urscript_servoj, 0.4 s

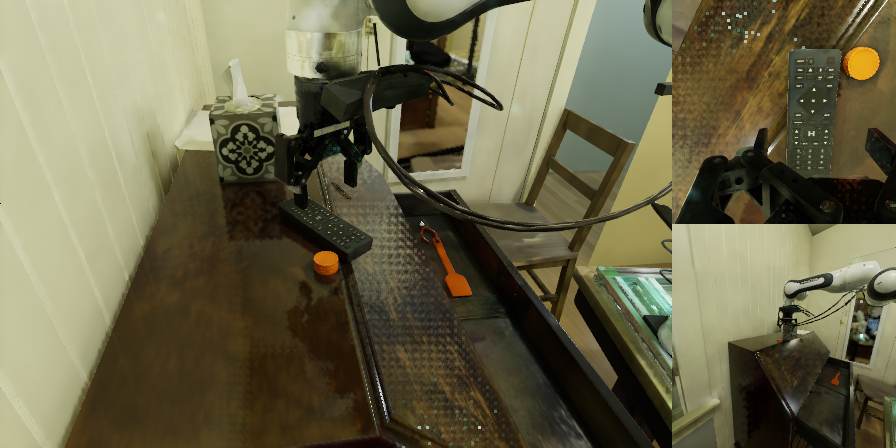R joints 0 26 8 -70 -4 97 52, 692 72 456, 0 0 -100, 69 72 0, 88. Camera 643 598 744, 6 -84 -54, -100 -7 0
servoj([0.0060, 0.4541, 0.1397, -1.2212, -0.0709, 1.6956, 0.9135])
rq_move(0)

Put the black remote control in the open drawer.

servoj([-0.0015, 0.4732, 0.1384, -1.2934, -0.0733, 1.7874, 0.9035])
rq_move(19)
